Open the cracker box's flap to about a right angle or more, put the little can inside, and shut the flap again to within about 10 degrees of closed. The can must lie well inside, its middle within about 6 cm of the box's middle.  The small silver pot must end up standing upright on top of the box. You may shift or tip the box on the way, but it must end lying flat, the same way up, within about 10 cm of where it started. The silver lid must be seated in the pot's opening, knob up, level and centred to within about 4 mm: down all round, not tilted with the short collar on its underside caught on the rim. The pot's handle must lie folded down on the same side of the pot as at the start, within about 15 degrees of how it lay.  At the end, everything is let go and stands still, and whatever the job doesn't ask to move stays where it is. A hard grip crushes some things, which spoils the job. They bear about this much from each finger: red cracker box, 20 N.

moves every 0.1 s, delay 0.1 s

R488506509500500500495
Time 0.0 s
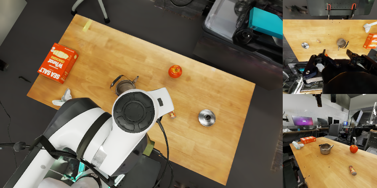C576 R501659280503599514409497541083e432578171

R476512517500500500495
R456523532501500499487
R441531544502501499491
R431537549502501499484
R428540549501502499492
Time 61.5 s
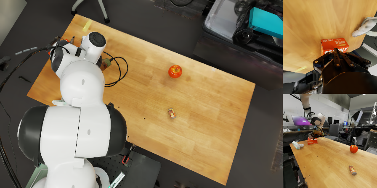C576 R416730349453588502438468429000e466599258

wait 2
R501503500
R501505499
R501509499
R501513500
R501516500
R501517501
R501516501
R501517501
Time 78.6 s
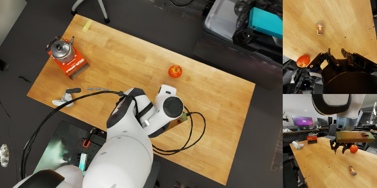C576 R519723294493598516411501455047e472578219

R562515479506500504507
R551520485506500504500
R532527495505498503500
R518532501504497502500
R508527504503496502500
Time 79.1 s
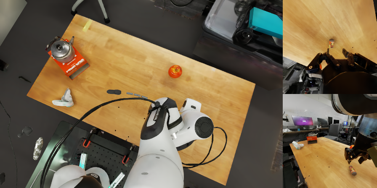C576 R542726283491597522408500460055e484582214

R506520506502496500500
R506513506502496499500
R507509505502496498500
R506508504502497498500
R506509503502497498500
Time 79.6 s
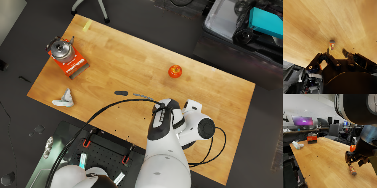C576 R543729283488597522409498459055e489585214

R505509503501497498500
R503507502
R502504501
R502501500
hold
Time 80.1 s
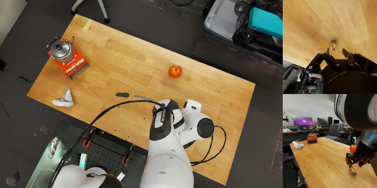C576 R544732284489597523410500457055e491587214

R501498499
R500498499
R499499499
R499499499
R499499499
R499499499
R499499499
R499499499
R499499499
R499499499
R499499499
R499499499
R499499499
R499499499
R499507499500501500500
R499516499500503500500
R500524500500504500500
R500531503501504500500
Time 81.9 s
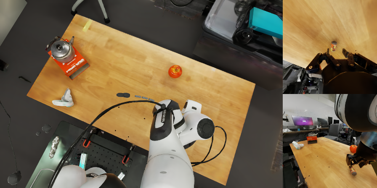C576 R544733283490597523410500457055e492588214

R500533505501505501500
R501534506501505501500
R502526507501504501500
R503517507501503501500
R504510508
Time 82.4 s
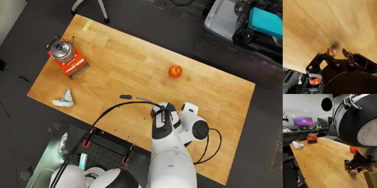C576 R543742283490597523408500460055e497591216

R505506507
R504506507
R503506506
R503506506501501500460
R502505504501501500460
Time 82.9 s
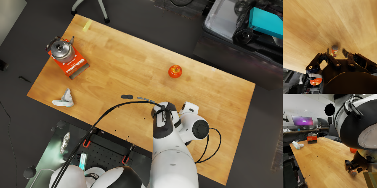C576 R544743284490597523408500461054e498593216

R501504502501501500460
R501502501500500500460
R500500500500500500468
R500499499500500500474
R499499499500500500475
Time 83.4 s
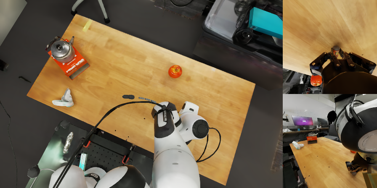C576 R545744285491597524408500462025e499594216

R499499499500500500475
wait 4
R497487500
R495475501
R482469506499498500490
R467467510498497500490
R443471516496496500490
R426476520495495499490
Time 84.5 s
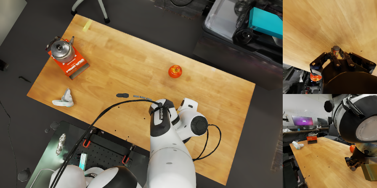C576 R541738289491597524408502460025e495591217

R414480524494494499490
R412481526494494497490
R414481525495495497490
R417481524496495497490
R419482524498495497490
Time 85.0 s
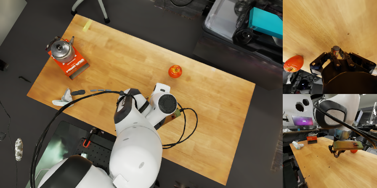C576 R510734301489598517412499452025e481584225

R421483524499495498490
R421483525501495499490
R421484526502495500490
R422484527503495501490
R422485527504494501490
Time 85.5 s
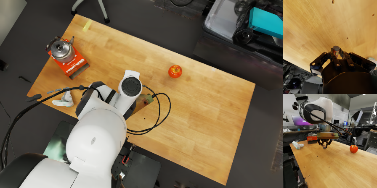C576 R478729313487598516417499444025e469580230

R422485528505494502490
R422486529506495503490
R422487530507495504490
R422487533507495505490
R428489532507495506490
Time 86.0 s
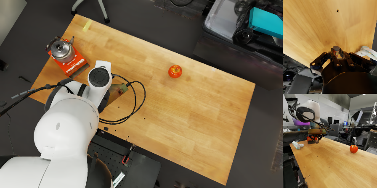C576 R447724324483596522423500437025e462580234

R434491531506496506490
R449494526505497506490
R462496521504498505490
R479498515503500504490
R490499510
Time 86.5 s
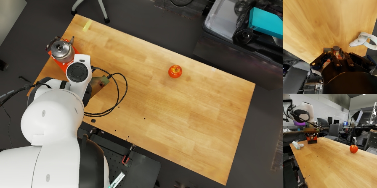C576 R426721332477593527427501432025e459582239

R496500507
R498499505
R498499504
R498498504
R498499503
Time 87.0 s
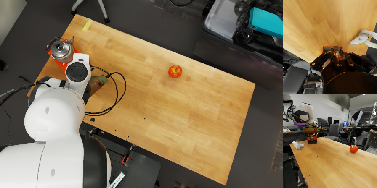C576 R424722334475593528426501432026e460583240

R498499502
R498499501
hold
hold
hold
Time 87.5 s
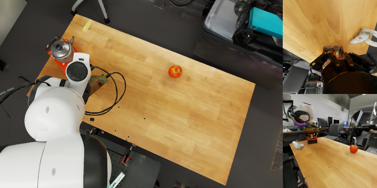C576 R424721335475593528425500433026e460583240

hold
hold
hold
R501516500502499501490
R501531499504499504490
R501549498506499506490
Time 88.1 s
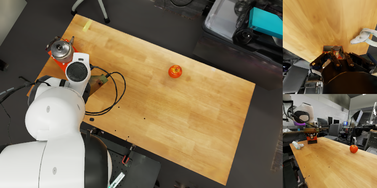C576 R424722335474592530426501433026e462584242

R501561497507499508490
R495555503507499508490
R489544510506499507490
R483527519504499506490
R480515526503499504490
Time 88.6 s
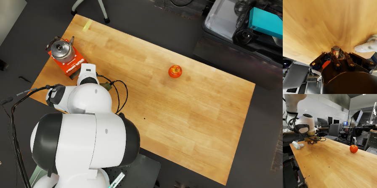C576 R423738334469588536426501433026e474598254

R480507528
R480504527
R482503524
R484504521
R490504514
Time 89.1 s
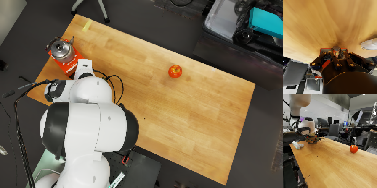C576 R415741344465585539427501432026e473605261

R495504508
R499504503498502500514
R502504500497502500512
R501503499498501500512
R500501499498500500506
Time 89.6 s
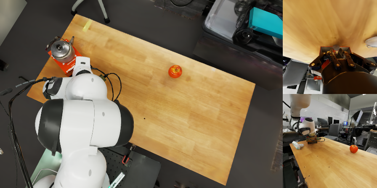C576 R413742347466585539426501432032e470606263

hold
hold
R500498499
R500498498
R500498498
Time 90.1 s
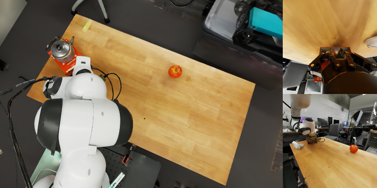C576 R413742347465586538426500433038e469606263

R501498498
R501498498
R508498490503500502500
R515498482505500504500
R520498478507501506500
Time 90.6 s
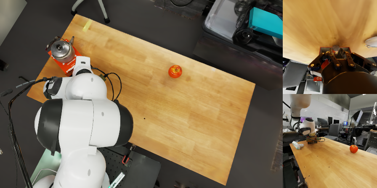C576 R413742346465586538427500432038e471606263

R520497477508501508500
R511498485507501507465
R503497494506501506465
R496496502506500504468
R493494505506500503478
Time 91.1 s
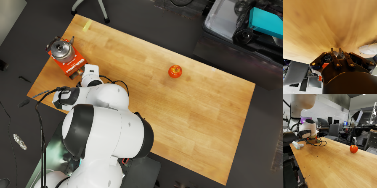C576 R421743338462583541426498433020e483609258

R494494506506499502488
R496495505505500501500
R498497504504500501500
R500499502
hold
